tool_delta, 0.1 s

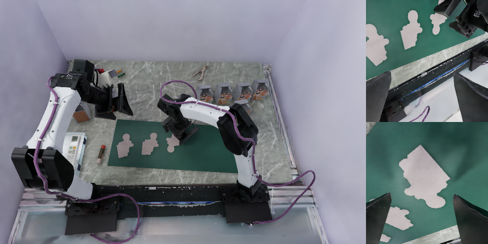R 20 912 433, 8 99 11, 71 2 -70, 85. L -187 723 429, 55 79 25, 83 -55 -9, 87. Camera 952, 5 87 49, 100 -6 0

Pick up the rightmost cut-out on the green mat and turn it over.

R501501500499500499500 L500500500500500500501
